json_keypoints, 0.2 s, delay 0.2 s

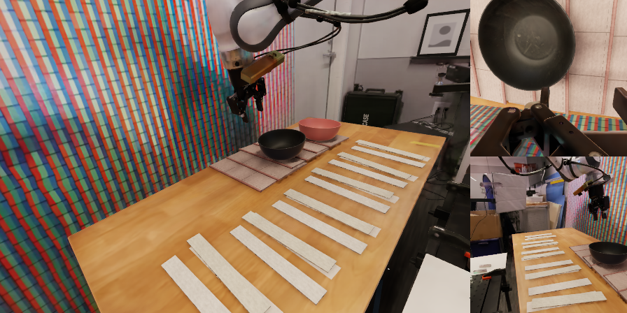R 713 170 195, 5 -30 -95, 1 95 -30, 62. Camera 187 673 396, 71 -56 -43, -65 -76 -9
{"arm": {"points": [706.3, 207.0, 309.5, 712.3, 131.2, 207.9, 713.0, 209.7, 182.9]}}

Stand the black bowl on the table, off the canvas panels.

{"arm": {"points": [690.6, 186.0, 212.4, 691.1, 110.5, 110.5, 690.8, 188.5, 85.6]}}
